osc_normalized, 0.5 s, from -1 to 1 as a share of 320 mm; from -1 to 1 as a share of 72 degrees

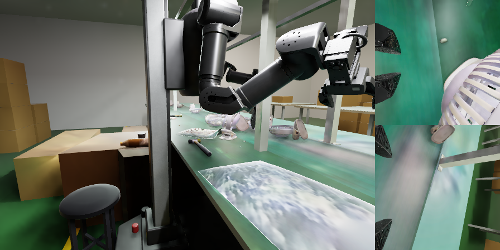R 378 -437 210, 75 32 -58, 39 -92 0, 92. L 357 26 66, -21 -6 -98, 13 99 -9, 29. Camera -282 -860 264, 26 95 -18, 96 -26 -1

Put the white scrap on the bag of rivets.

[0.000, 0.000, 0.000, 0.000, 0.000, 0.000, -1.00, -0.199, -0.098, -0.056, 0.067, 0.256, 0.151, 0.35]
